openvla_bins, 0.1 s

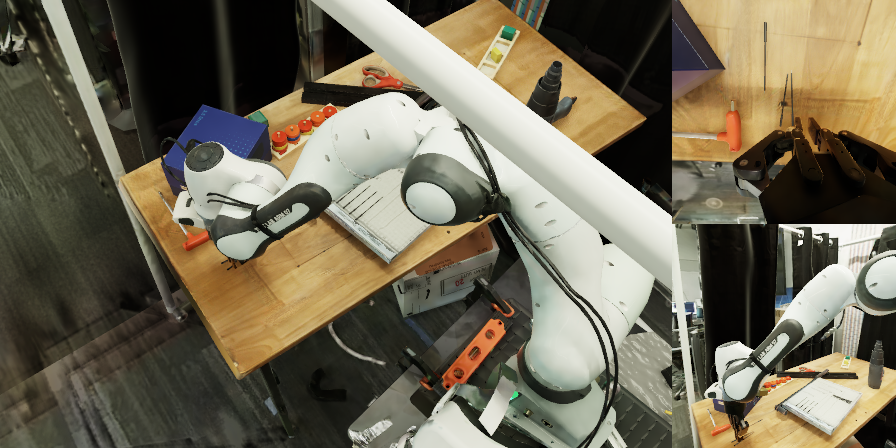R -216 75 1366, 3 55 84, 63 64 -45, 11. Camera 1234, -1 -54 -84

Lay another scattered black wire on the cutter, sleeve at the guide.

128 128 128 128 127 128 34
